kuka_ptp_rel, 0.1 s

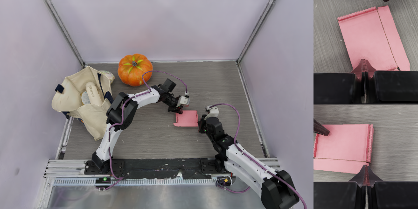R joints 27 41 9 -1 15 20, 232 -220 58, 84 15 -53, 7 -98 -16, 0. L joints -42 131 96 -26 49 53, 305 -120 45, -27 -77 -57, -95 33 1, 0. Camera -168 12 962, 50 1 -87, -1 -100 -2

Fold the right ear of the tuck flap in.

R: PTP_REL {A1 6.39, A2 4.95, A3 0.84, A4 3.21, A5 6.38, A6 2.14}
L: PTP_REL {A1 -0.03, A2 0.05, A3 0.08, A4 0.00, A5 -0.02, A6 -0.04}
